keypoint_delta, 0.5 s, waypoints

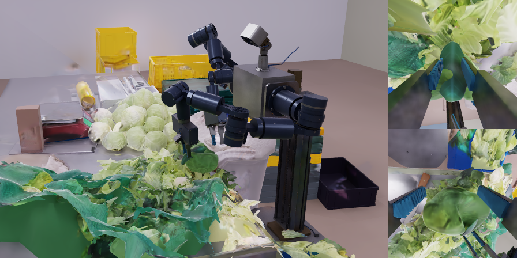R 111 712 1774, 10 91 -40, 34 -41 -85, 85. L -30 711 1648, 6 98 18, -47 -13 87, 30. Camera 880, 0 34 94, 100 0 0

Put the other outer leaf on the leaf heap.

R500500500498502504502498497 L499462497502500498498500506
